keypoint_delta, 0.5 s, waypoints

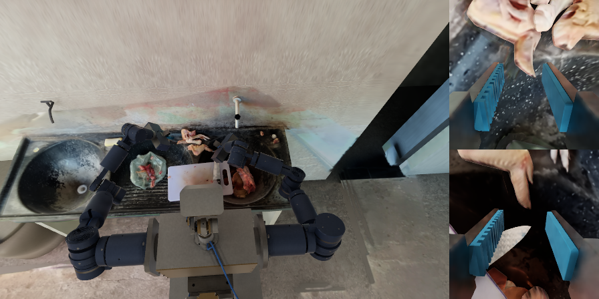R -44 1186 750, -39 81 44, 54 -18 82, 34. L -287 1176 805, 51 79 34, 52 3 -85, 32. Camera 1234, 0 85 53, 100 0 0

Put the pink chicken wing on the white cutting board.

R496505505502500502497503495 L500500500502500496498500504
